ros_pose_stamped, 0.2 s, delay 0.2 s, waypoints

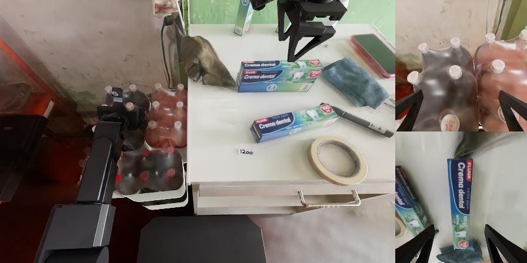R 550 -167 122, 2 0 -100, 100 2 2, 65. L 609 272 -172, 84 9 -53, 1 -99 -15, 99. Base. Camera 218 25 341, 51 -1 -86, -1 -100 1
right_pose: {position: {x: 0.5497, y: -0.1666, z: 0.1222}, orientation: {x: 0.700, y: 0.714, z: 0.010, w: 0.007}}
right_gripper: {position: 0.0654}
left_pose: {position: {x: 0.6093, y: 0.2724, z: -0.1716}, orientation: {x: -0.875, y: 0.031, z: -0.478, w: 0.067}}
left_gripper: {position: 0.0991}
base: {forward: 0.0000, left: 0.0000, turn_left: 0.000}

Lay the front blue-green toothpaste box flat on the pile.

right_pose: {position: {x: 0.4693, y: -0.1956, z: 0.1322}, orientation: {x: 0.646, y: 0.760, z: 0.039, w: -0.062}}
right_gripper: {position: 0.0661}
left_pose: {position: {x: 0.6087, y: 0.2724, z: -0.1723}, orientation: {x: -0.876, y: 0.031, z: -0.477, w: 0.067}}
left_gripper: {position: 0.0990}
